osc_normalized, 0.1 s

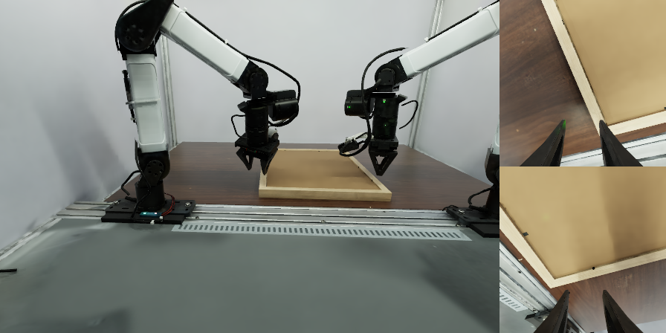R 157 -187 69, 2 -6 -100, 95 -32 4, 44. L 143 151 68, 33 -1 -94, -41 -90 -13, 46. Camera -560 130 303, 95 6 -31, 6 -100 0

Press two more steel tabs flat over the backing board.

[-0.001, 0.000, -0.035, 0.000, 0.000, 0.000, 0.08, -0.001, -0.009, -0.002, 0.026, 0.027, -0.081, 0.01]
